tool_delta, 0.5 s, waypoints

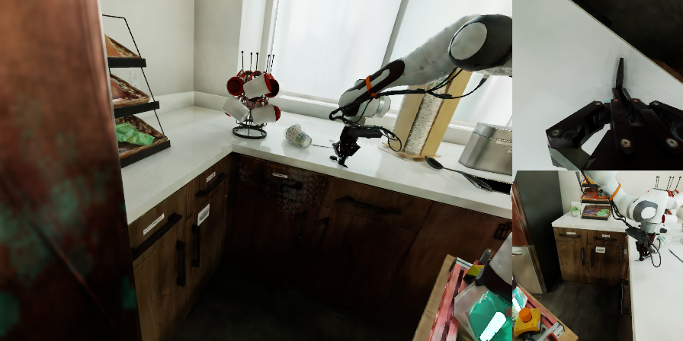R 429 377 1006, 0 100 -1, -97 0 -25, 7. Camera 389, 5 42 91, 99 -12 0

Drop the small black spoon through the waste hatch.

R510498432500500500493
